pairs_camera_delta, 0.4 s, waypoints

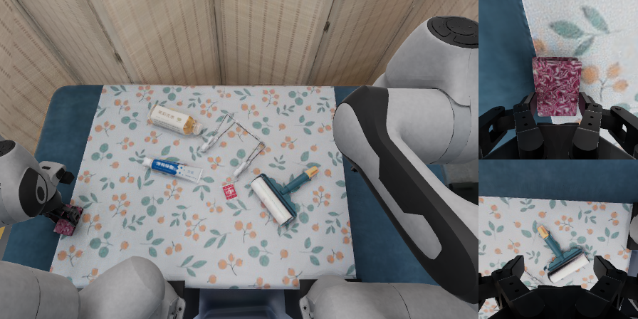R 254 -22 629, -1 39 92, 1 92 -39, 85. L -529 183 850, -5 63 78, 98 18 -9, 52. Camera 884, -1 -39 -92

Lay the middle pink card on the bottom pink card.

L: position x=-3 y=+4 z=+8 rotation rx=+0.0 ry=-0.1 rz=+0.1 grip=-10
